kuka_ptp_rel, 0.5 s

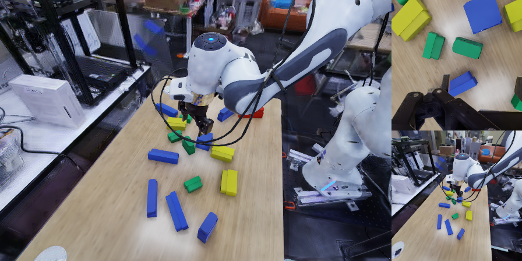R joints -1 1 5 -129 -14 137 -41, 549 12 186, 11 -17 -98, -80 57 -18, 81. Camera 478 506 686, 8 -69 -72, -99 -16 5

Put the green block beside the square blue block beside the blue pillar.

PTP_REL {A1 -3.47, A2 6.78, A3 -1.45, A4 4.05, A5 8.47, A6 0.25, A7 -1.46}
GRIP(81.2)
